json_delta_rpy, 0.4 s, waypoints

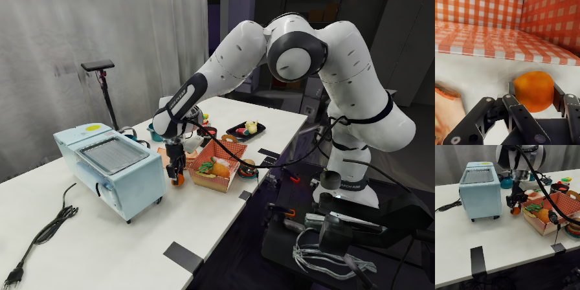R 588 154 23, -13 19 -97, -18 96 21, 48. Camera 163 689 598, 36 -78 -52, -91 -42 0

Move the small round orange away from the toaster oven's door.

{"arm": {"position": {"x": -1.3, "y": -0.2, "z": 3.7}, "rotation": {"roll": -0.2, "pitch": 0.6, "yaw": -0.2}, "grip": 0.08}}
